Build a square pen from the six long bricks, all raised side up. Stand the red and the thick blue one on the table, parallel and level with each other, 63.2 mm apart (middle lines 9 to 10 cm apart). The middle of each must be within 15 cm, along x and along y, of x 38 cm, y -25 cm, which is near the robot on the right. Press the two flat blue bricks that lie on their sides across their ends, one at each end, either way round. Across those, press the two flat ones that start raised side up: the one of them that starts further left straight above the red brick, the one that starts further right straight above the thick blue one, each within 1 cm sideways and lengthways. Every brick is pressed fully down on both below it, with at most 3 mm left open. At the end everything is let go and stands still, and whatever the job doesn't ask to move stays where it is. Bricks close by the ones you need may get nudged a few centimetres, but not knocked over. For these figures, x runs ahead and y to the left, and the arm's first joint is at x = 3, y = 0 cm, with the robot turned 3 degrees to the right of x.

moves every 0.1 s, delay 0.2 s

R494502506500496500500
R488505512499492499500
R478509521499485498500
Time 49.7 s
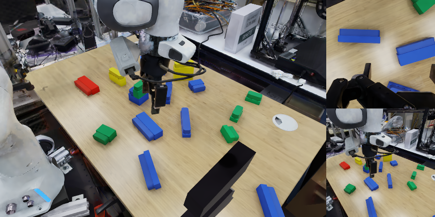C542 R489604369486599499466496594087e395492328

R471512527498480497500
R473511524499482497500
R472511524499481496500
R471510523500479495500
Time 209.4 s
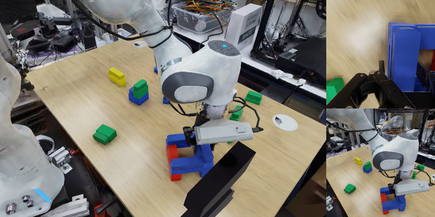C542 R531640357500600500401500487051e441500343

R498492499
R497485499
R497469499
R496454499
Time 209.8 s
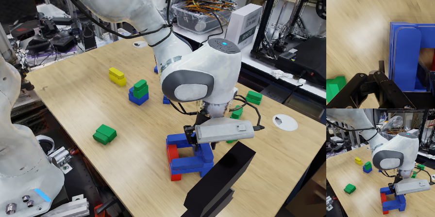C542 R532639357501600500401501487051e440500343

R493444507499501502500
R492439515
R488439528499503501511
R485442539498505501511
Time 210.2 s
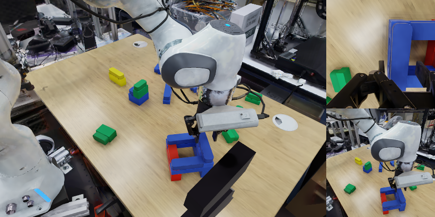C542 R531627359501600501401501487051e433497342

R483455544498506502508
R483467545498506502500
R486479538497506502500
R487491537497506502500
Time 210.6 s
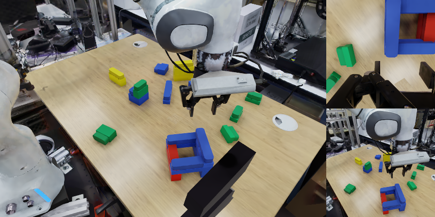C542 R526609372501600503401501489062e422493341

R488500539497506502500
R488505541497506502500
R487507544497506502500
R488509545497506501500
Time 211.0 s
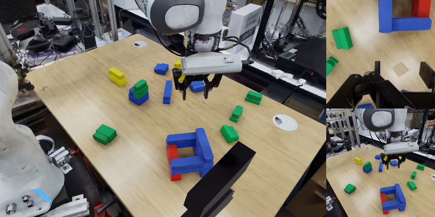C542 R522607384501600503400501492062e419493342

R490511546497506501500
R497509533498505501500
R499510533498505500500
R499510536498506500500
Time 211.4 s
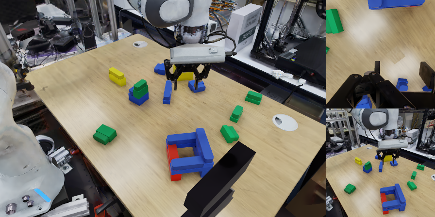C542 R516608395500600502400500494062e419493344

R497511544498506500500
R496512550498506499500
R496513552498506499500
R496514551498506499500
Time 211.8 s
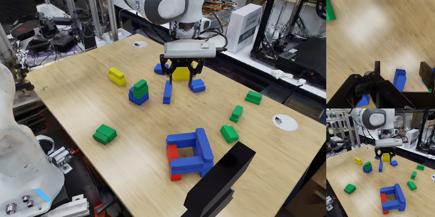C542 R512609407499600502400499497062e421494347

R497517550498506499500
R498521549498506499500
R499523547498506499500
R500531543498506499500
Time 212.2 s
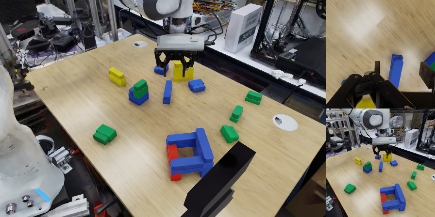C542 R508612419498600502400498500062e424495351

R501537540498506498500
R502542538499506498500
R501545537499505499500
R501545536499505499500
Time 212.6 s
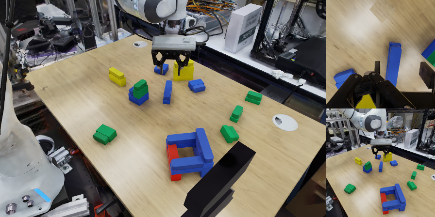C542 R505618430499600501400499504062e429498356

R502542533498505499500
R503535529498505499500
R504531524499504498500
R506527519499504498500
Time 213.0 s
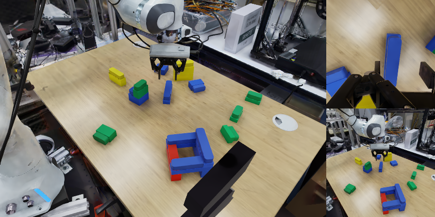C542 R502630439498600501400498507062e436502362

R506525515499503498500
R506522512499503498500
R506520511499503498500
R505519510499503498500
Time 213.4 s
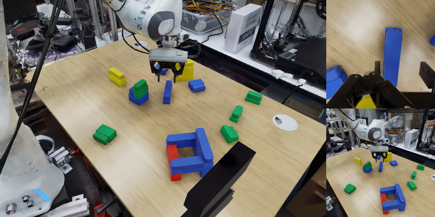C542 R502636442498600502400498508062e439505365

R505516509498503498500
R506516508498502498500
R506517508498502498500
R507517507499502498500
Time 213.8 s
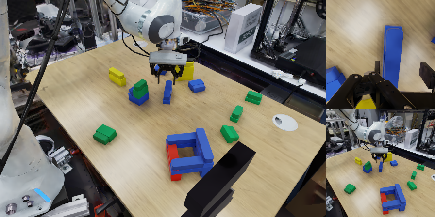C542 R502638443498600501400497508062e441507366

R507515506499502498500
R507512506499502498500
R507510505498502497500
R507509505498502497500
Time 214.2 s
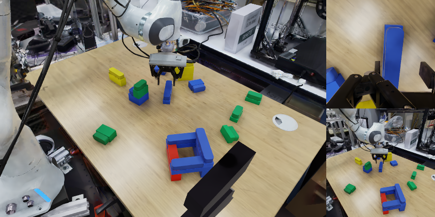C542 R502640444497600502400497508062e441507367

R507509505498503497500
R505509505499502498500
R503507504
R502504502
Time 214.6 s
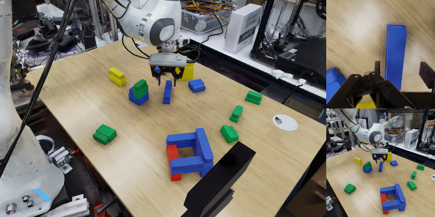C542 R503642445499600501400499509062e442508368

hold
hold
R500497499
R499498499
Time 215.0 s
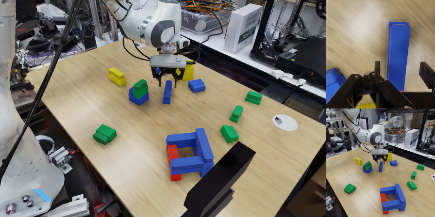C542 R503643445500600500401500510062e443509369

R498498499
R498498498
R498498498
R498498498
R498498498
R498498498
R498503498
R498507498
R498514498
R498519498
R499522499
R500521500
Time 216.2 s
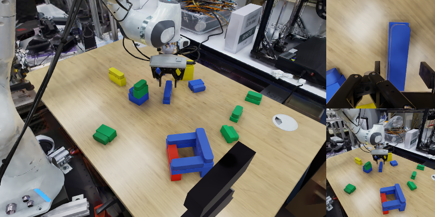C542 R503644445500600500400500510062e443510369

R501519500
R501517501
R501516501
R501516501
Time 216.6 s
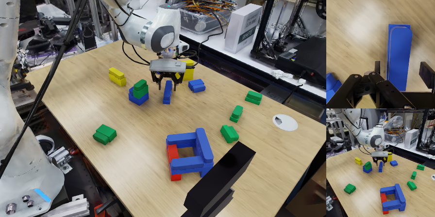C542 R503648445500600500400500510062e445511370

R501514501
R502513501
R502512501
R502510501500501500483
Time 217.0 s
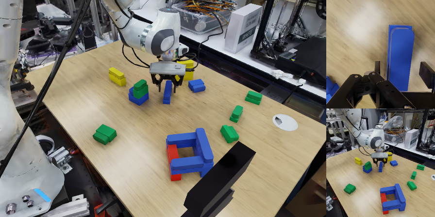C542 R503651444500600500400500510062e446512371

R502508502500501500483
R502507502500501500486
R502506502
R502506502
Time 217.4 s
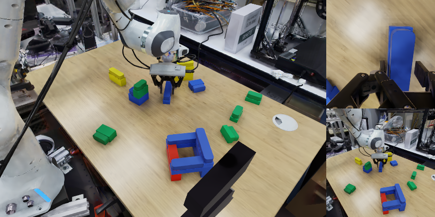C542 R503652444499600500400499510046e446513372

R502506502
R502505503
R502503503
R502501502
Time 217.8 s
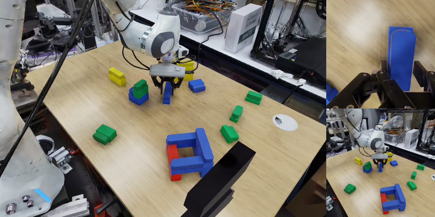C542 R503653444500600500401500510045e446513372

R501499501
hold
R500499500500499500460
R500499499500499500460
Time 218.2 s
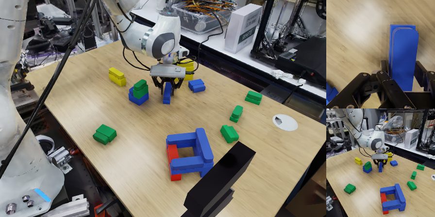C542 R503653445500600500401500511045e447514372

R499499499500500500460
R499499499500500500468
R499499499500500500468
R499499499500500500468
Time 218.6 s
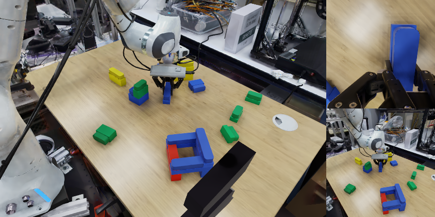C542 R503653445500600500401500510031e447514372

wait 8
R499494499
R499488499
R500477490500499500490
R499468481
R498465467499497501490
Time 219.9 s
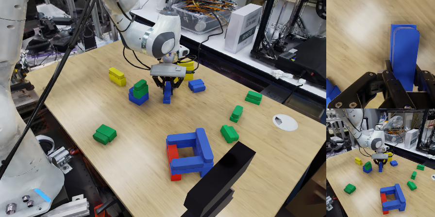C542 R504652445500600501401500510031e446513372

R496465455499496502490
R495467449499495503490
R492477460499496503490
R490481460499496503490
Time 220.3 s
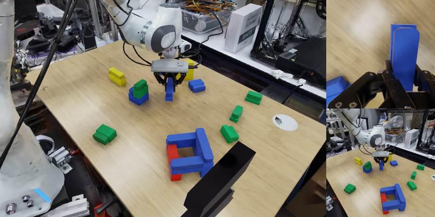C542 R506644439503600501400502509031e443508367

R489484458500495504490
R490484453500495504490
R492486462500496503490
R493486461500496503490
